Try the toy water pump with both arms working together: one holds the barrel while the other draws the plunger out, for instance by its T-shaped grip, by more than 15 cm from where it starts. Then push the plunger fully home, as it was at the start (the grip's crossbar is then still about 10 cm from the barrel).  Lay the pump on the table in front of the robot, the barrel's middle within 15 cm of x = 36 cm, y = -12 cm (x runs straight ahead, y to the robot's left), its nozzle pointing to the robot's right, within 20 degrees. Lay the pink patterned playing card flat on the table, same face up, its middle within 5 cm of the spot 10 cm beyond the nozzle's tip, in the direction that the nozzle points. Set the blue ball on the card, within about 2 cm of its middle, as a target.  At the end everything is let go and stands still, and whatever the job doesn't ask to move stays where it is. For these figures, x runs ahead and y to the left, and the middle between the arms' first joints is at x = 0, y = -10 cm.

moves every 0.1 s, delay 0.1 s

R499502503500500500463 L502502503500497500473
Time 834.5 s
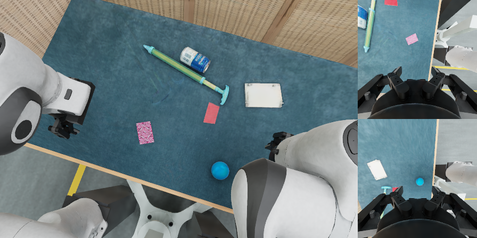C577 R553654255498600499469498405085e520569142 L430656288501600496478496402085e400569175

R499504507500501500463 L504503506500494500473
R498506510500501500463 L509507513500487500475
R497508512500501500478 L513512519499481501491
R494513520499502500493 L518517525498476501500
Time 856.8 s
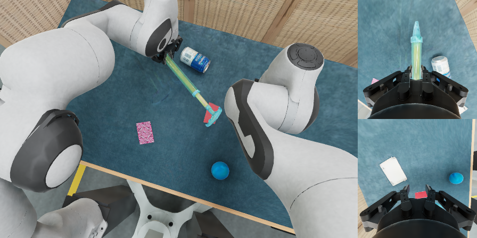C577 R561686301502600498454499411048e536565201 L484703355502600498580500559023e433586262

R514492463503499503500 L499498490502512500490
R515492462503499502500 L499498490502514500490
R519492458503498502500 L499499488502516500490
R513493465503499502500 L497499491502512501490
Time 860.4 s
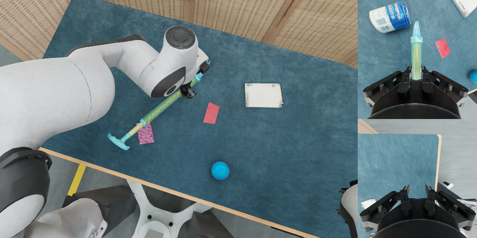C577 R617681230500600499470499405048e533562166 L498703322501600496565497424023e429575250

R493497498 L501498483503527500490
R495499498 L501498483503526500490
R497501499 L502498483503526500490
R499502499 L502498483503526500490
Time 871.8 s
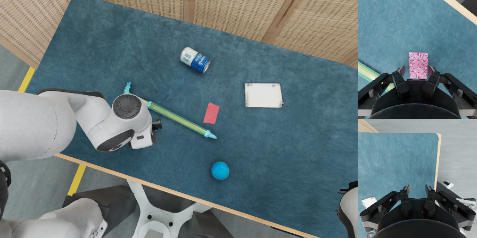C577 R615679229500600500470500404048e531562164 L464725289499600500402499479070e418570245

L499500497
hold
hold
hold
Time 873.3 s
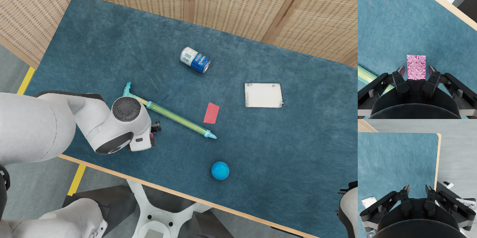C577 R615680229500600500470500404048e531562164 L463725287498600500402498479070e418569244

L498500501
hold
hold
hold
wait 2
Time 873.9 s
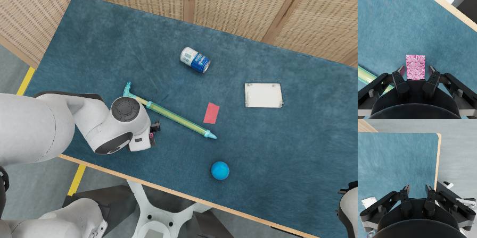C577 R615680229500600500470500404048e531562164 L462725287498600500402498479070e418569244

hold
hold
hold
L501502501
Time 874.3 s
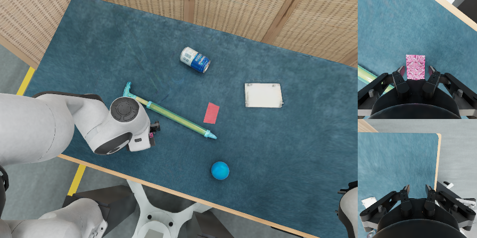C577 R615680229500600500470500404048e531562164 L462725287498600500402498478070e418569244

L501504502500499500500
L502505503
L503507504
L505509503
L506511503
L507512502
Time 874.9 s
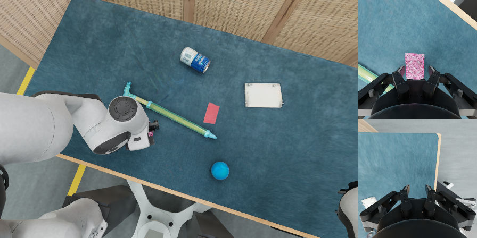C577 R615680229500600500470500404048e531562164 L461725288498600501403499477070e418569244

L507514501
L508515501
L508517501
L508516501
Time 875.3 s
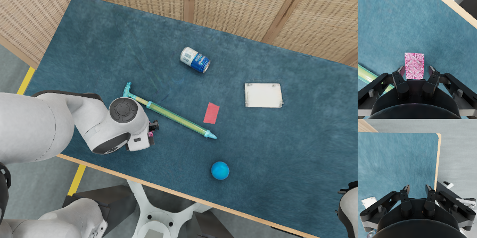C577 R615680229500600500470500404048e531562164 L461726288498600502403498477070e419569244

L508515501
L508513502
L508512503
L508512503
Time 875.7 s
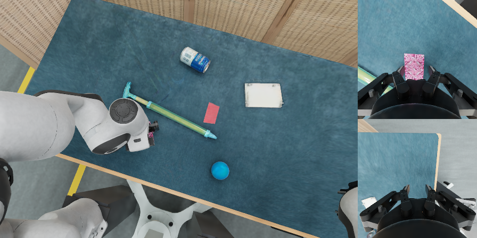C577 R615680229500600500470500404048e531562164 L461727288498600501403498477070e419570245

L508512503
L508512502
L507510501
L500500500500500500500
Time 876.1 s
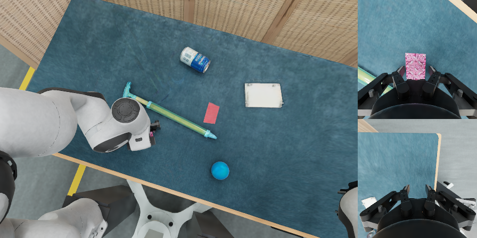C577 R615680229500600500470500404048e531562164 L462728289498600502403498477070e419571246

L500500500
L500499500
L500498499
L499497499
L499496499
L499496498
L499495498
L498494498
L498493497
L498492497
L497491496
L497491496
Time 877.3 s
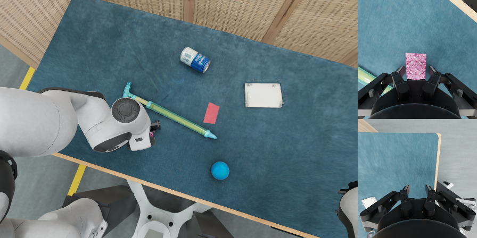C577 R615680229500600500470500404048e531562164 L462728289498600502403498478070e419571247

L496491496
L494491496
L493491496
L492491497
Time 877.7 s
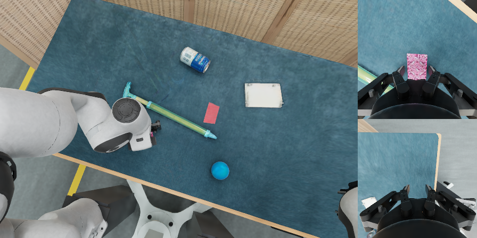C577 R615680229500600500470500404048e531562164 L463727288499600501403499477070e419571246

L492491497
L492490497
L492489496
L491490496500501501484
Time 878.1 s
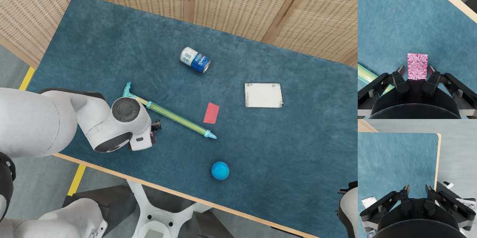C577 R615680229500600500470500404048e531562164 L463727289499600501403500476070e419571246

L491491495500501502484
L490493495500501502486
L490494494
L491495493
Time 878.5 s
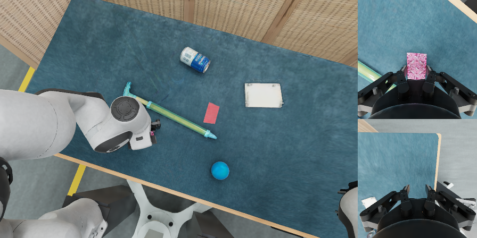C577 R615680229500600500470500404048e531562164 L463726289500600502403500476054e419570245

L492495495
L494495497
L496496500
L499498501
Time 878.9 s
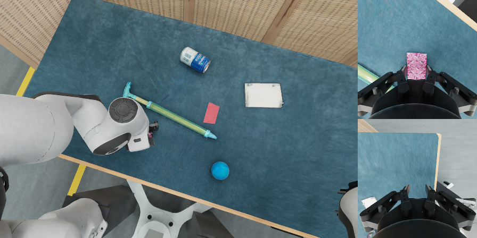C577 R615680229500600500470500404048e531562164 L461725287498600501403498477054e418569243

hold
L502496500
L502491500
L503475500
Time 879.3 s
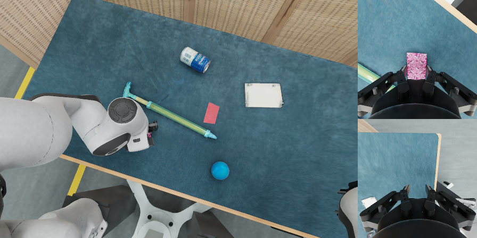C577 R615680229500600500470500404048e531562164 L461724287498600501403498477054e418568240

L503461500500501500500
L507450500
L510443499502501502500
L511451499503501503500
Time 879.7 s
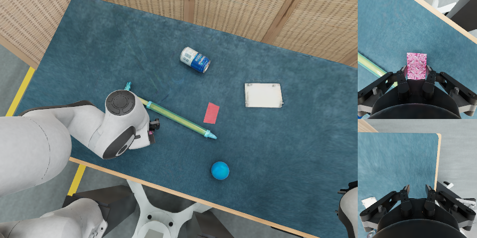C577 R615680229500600500470500404048e531562164 L464717287501600497403500477054e419565232

L513460500503501502500
L512475502
L511487502
L509496502
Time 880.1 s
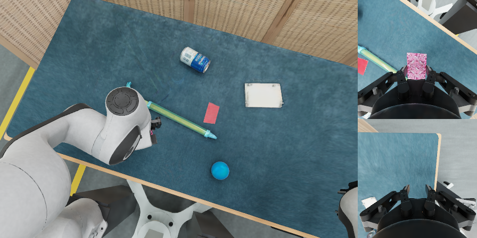C577 R615680229500600500470500404048e531562164 L465703286497600501403497478054e423562212

L509499502
L509500502
L509500502
L509500502
L508500502
L506501502
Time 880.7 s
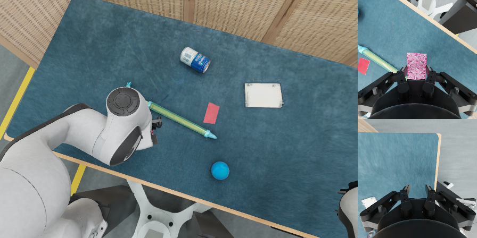C577 R615680229500600500470500404048e531562164 L466702286497600501402497478054e423562211

L504502501
L503503501
L502503500
L501502500
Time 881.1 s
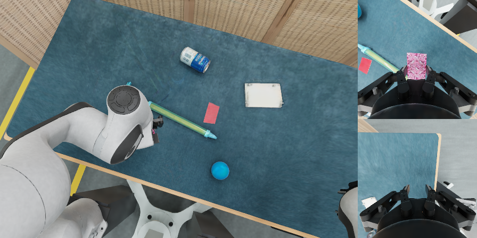C577 R615680229500600500470500404048e531562164 L467702286498600500403498478054e423562212

hold
hold
hold
hold
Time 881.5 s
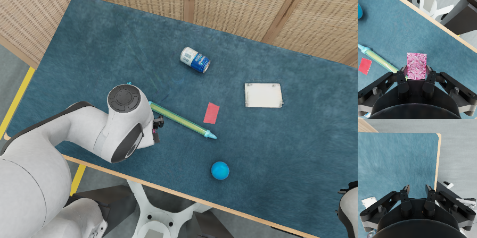C577 R615680229500600500470500404048e531562164 L468703286499600499403499478054e423562213

hold
L507499499
L514499498
L528499495
L540500493
L544502492
L548503491
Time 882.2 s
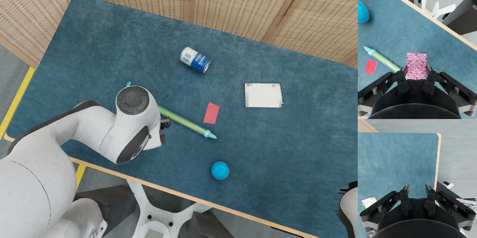C577 R615680229500600500470500404048e531562164 L475702285499600500402499479054e423562215

L548504492
L549504492
L551504492
L551504492
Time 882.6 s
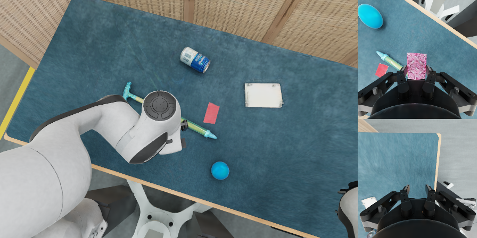C577 R615680229500600500470500404048e531562164 L487702283499600501402499479054e424563220

L552504491
L552504491
L552503491
L552503493
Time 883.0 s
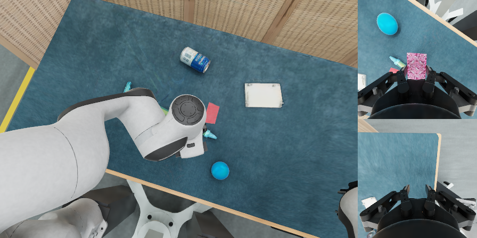C577 R615680229500600500470500404048e531562164 L503702280499600500402499479054e426566231

L551503494501498501500
L551503495
L552503495
L552503495
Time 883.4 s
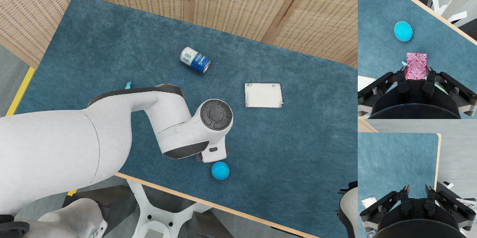C577 R615680229500600500470500404048e531562164 L518702277499600500402499479054e430570240

L553503495
L553502496
L553505496
L553507497
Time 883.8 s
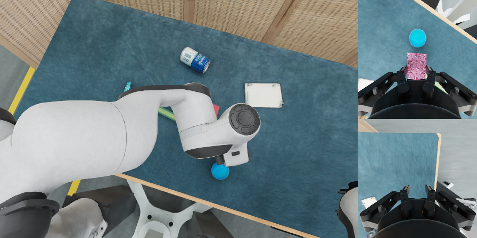C577 R615680229500600500470500404048e531562164 L532703275498600499402498479054e437576246

L551509497
L548517498
L545525499503498500500
L539526501503498500500
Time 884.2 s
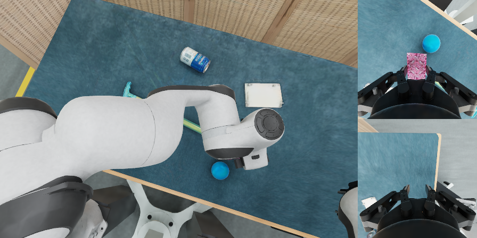C577 R615680229500600500470500404048e531562164 L545706272498600499402498479054e446583251

L530529502502498500500
L523528503502498500500
L517524505503498499500
L515519505504498499500
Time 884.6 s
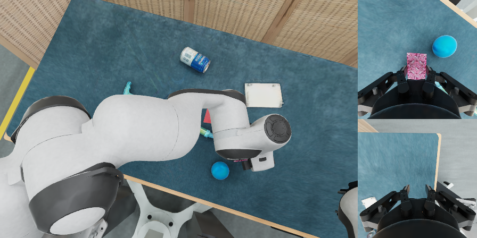C577 R615680229500600500470500404048e531562164 L552717271496600498402496479054e453591255

L514509505504498498500
L514505503504499497500
L513503503504499497500
L511502503504498497500
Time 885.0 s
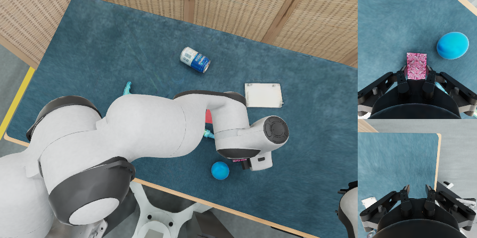C577 R615680229500600500470500404048e531562164 L552723272495600497402495479054e456596256

L510503503504498497500
L510503503504498497500
L511502503504498497500
L510501502504498497500
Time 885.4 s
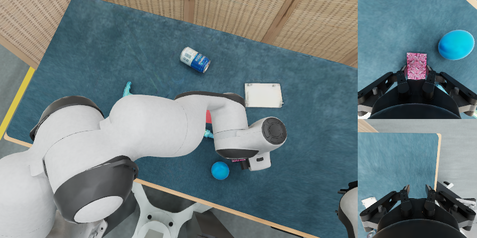C577 R615680229500600500470500404048e531562164 L552725272495600498402495479054e457597257

L510501502504499497500
L510499502504499497500
L510499502504499497500
L510499502503498497500
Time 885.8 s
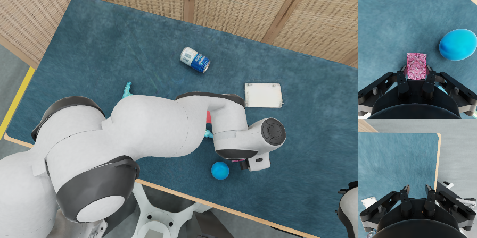C577 R615680229500600500470500404048e531562164 L552726272495600498402495479054e457597257

L510498502503498497500
L510498502503498497500
L510498502503498497500
L508498501503499497500
L506498500
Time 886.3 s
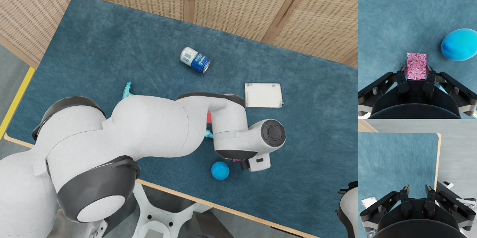C577 R615680229500600500470500404048e531562164 L553727272497600500402497478054e457597257

L504498500
L502498500
hold
hold
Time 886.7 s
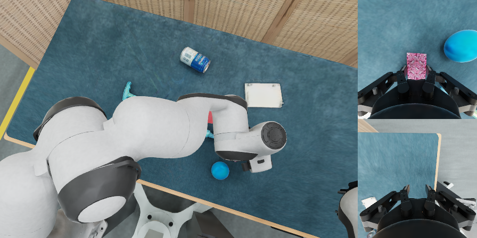C577 R615680229500600500470500404048e531562164 L555726272498600501403499478054e458598257

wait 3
L499499500500500500516
L499499500500500500516
L499499500500500500515
hold
